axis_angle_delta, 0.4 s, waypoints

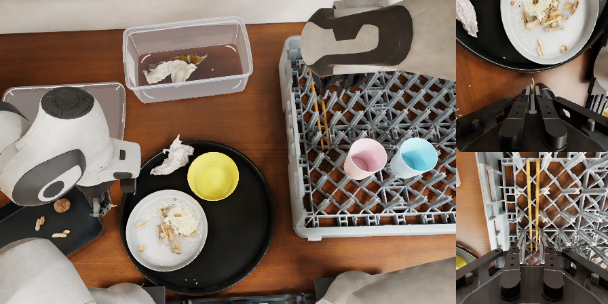R 448 -230 153, -9 0 -100, -2 -100 0, 26. L 231 280 101, -20 12 -97, -98 -5 20, 6. Camera 24 28 889, 37 -2 -93, -5 -100 0

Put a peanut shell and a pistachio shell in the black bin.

right position: 0.0 0.0 0.0; gripper: 2.6
left position: -4.4 15.1 -0.2; rotation: -0.84 -0.54 0.07 12.6; gripper: 0.0
